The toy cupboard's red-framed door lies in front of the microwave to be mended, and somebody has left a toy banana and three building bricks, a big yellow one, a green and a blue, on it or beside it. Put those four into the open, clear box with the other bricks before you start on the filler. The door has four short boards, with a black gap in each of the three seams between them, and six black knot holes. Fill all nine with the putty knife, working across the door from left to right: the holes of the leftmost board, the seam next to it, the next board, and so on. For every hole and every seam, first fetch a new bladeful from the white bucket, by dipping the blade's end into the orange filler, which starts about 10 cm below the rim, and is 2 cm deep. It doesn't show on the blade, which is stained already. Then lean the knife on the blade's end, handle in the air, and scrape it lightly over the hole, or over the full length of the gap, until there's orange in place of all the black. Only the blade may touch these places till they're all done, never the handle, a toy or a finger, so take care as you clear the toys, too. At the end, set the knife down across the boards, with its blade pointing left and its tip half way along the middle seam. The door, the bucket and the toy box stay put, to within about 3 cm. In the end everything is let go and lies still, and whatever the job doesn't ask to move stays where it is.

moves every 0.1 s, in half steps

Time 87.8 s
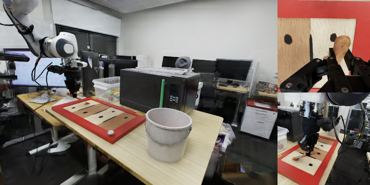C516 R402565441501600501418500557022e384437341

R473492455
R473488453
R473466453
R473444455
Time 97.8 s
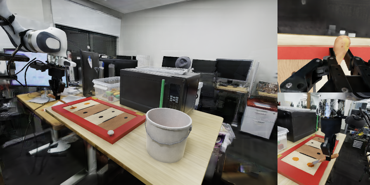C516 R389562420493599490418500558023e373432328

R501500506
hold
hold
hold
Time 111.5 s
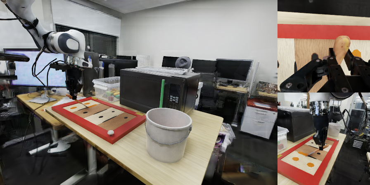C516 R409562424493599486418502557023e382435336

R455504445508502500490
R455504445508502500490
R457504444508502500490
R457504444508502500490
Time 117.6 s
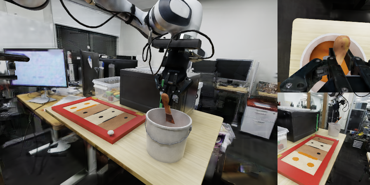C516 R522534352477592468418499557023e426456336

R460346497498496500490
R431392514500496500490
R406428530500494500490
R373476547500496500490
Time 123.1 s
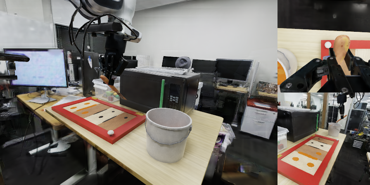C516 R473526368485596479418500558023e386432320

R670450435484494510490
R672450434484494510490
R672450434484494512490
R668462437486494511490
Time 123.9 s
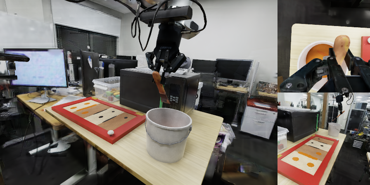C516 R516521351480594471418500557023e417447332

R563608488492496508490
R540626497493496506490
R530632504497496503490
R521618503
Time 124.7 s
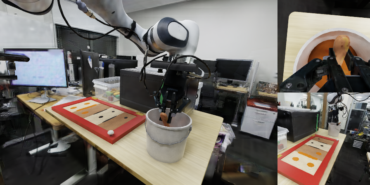C516 R523553351478592467416500555023e428459338

R500512502
hold
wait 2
R498482498
R498464498
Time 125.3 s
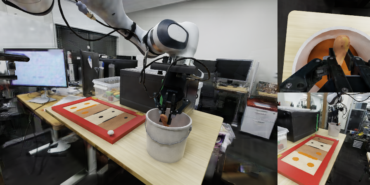C516 R523554351478592467417500555023e428459338

R495426497
R492390494
R488350492
R487326489
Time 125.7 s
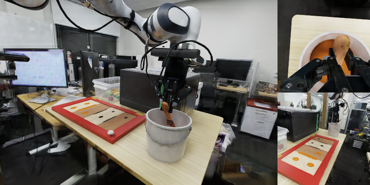C516 R523540351479593469417500556023e425456336

R475332498
R465350508498496502490
R441396530500496502490
R421434551
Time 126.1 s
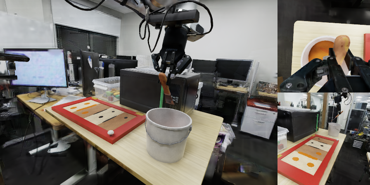C516 R519521353479593471418500557023e421451334

R394480575500496500490
R370512589500498500490
R358534596502500498490
R354544597503502497490
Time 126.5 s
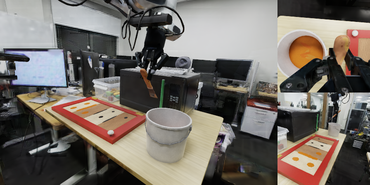C516 R502521371480594471417500555023e411445335

R351548593505502495490
R352548589507502494490
R354546587507502494490
R356544586507502494490
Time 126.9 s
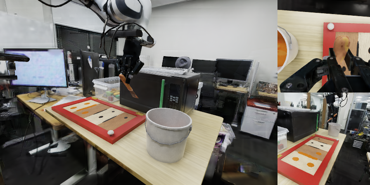C516 R482529388482595474417500556023e401440335

R360544587507502494490
R362546589507502494490
R366546588507502494490
R369546589507502494490
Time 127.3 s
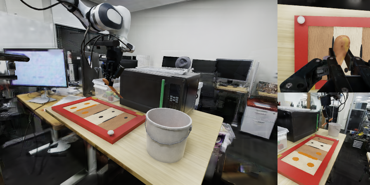C516 R461537405485596478417500556023e394437335

R376552586507502494490
R383560582507502496490
R407576562505502497490
R432588544
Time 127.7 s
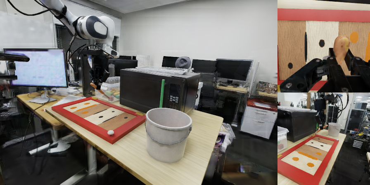C516 R443546419487597482418500557023e391437338

R464590523
R484588510
R498570502
R502554500
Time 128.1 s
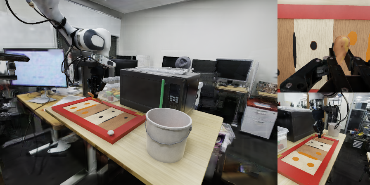C516 R440559421487597482418500557023e392439341

R502532500
R502516498
R502504498
hold
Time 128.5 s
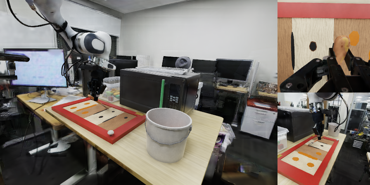C516 R440562421487597482418499557023e393440343

hold
R493502485
R484502473
R475502461
R469498452
R463494445
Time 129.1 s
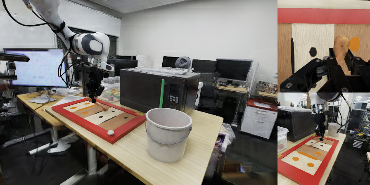C516 R438563418486597481418500557023e392439341

R460494441
R460494441
R460494441
R460494443
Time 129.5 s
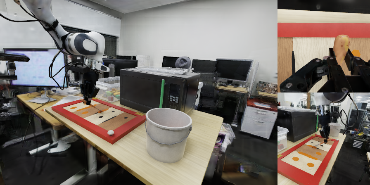C516 R433564410486597481418500558023e388436336

R459494444
R459494446
R459494446
R459492446
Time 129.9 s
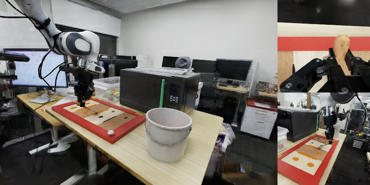C516 R428564403486597481419500558023e384433331

R459492446
R462480449
R465468453
R475436463
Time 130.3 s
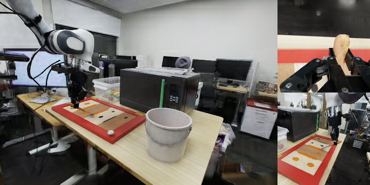C516 R423563397487597481419500558023e380431325

R485408469
R516386463
R548378456497496503490
R595388441495496505490
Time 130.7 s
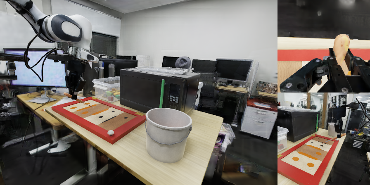C516 R425549393487598482419500559023e374430317

R634404429492496508490
R656422421490494509490
R667434421486494509490
R668442425486492509490
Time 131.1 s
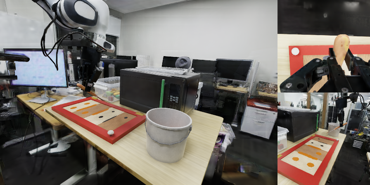C516 R447537381485597481419499559023e377430315

R669446431484492510490
R669446433484492510490
R671446432482492510490
R673444432482492510490
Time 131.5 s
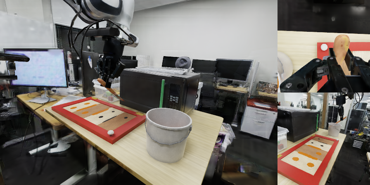C516 R470529370482596476419500558023e387432321

R673444432484492510490
R675444431484492512490
R675444431484494512490
R675450431482494512490
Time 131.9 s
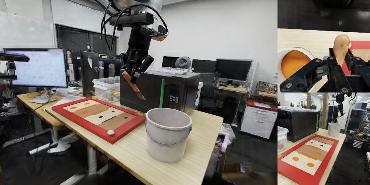C516 R491522361480594473418500558023e399436327

R674458434482494512490
R654492447484492510490
R636524457486494509490
R602572473487494507490
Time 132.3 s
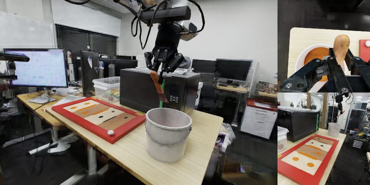C516 R514521351477592468418500557023e418449334

R577604485489494507490
R550626495491494506490
R535636502495494503490
R526622504496494501490
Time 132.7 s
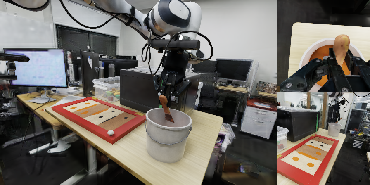C516 R521540350475590464417499556023e427458337

R515610505
R507580505
R503558503
R502530502
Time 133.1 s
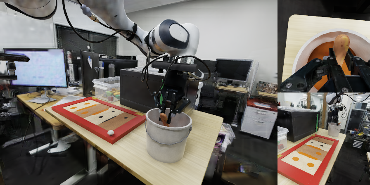C516 R522554351475590463416500555023e430462339

R502512502
hold
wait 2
R500482500
R500464498
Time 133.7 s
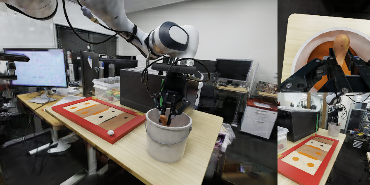C516 R523555351476590463416500555023e430462339

R497424497
R494390493
R490350490
R487326487
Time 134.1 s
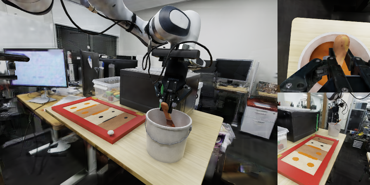C516 R522541351476591465417500556023e427459338

R477334497
R467352508498496502490
R444400531498496502490
R423438550500496502490
